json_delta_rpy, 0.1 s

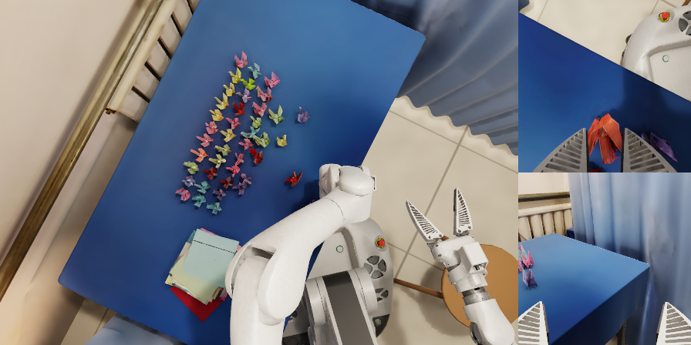R 336 -249 210, 93 2 -38, 3 -100 0, 119. L 427 -4 86, 0 -1 -100, -98 20 0, 36. Camera 444 184 1269, 5 0 -100, -21 -98 -1

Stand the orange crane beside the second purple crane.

{"left": {"position": {"x": -0.5, "y": 0.0, "z": -2.8}, "grip": 0.29}}
